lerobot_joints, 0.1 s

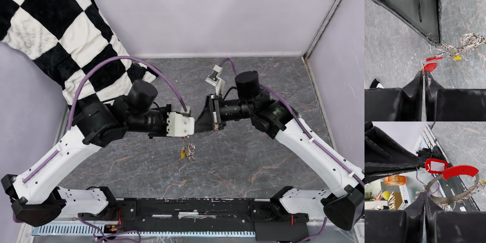R joints 37 72 71 -29 -46 38, 176 0 321, 5 94 -33, 48 -31 -82, 1. L joints -51 70 90 -60 14 45, 181 50 330, 26 -73 -63, -91 4 -42, 1. Camera -164 9 963, 49 3 -87, 1 -100 -3
{"right_j1.pos": 36.7, "right_j2.pos": 72.3, "right_j3.pos": 71.5, "right_j4.pos": -28.5, "right_j5.pos": -45.8, "right_j6.pos": 38.2, "right_grip.pos": 1, "left_j1.pos": -51.3, "left_j2.pos": 70.4, "left_j3.pos": 89.6, "left_j4.pos": -59.9, "left_j5.pos": 14.2, "left_j6.pos": 45.0, "left_grip.pos": 2}

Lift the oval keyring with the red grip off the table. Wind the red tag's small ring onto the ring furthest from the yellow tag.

{"right_j1.pos": 36.7, "right_j2.pos": 72.3, "right_j3.pos": 71.5, "right_j4.pos": -28.5, "right_j5.pos": -45.8, "right_j6.pos": 38.2, "right_grip.pos": 0, "left_j1.pos": -55.2, "left_j2.pos": 74.8, "left_j3.pos": 96.2, "left_j4.pos": -65.3, "left_j5.pos": 6.4, "left_j6.pos": 41.7, "left_grip.pos": 0}
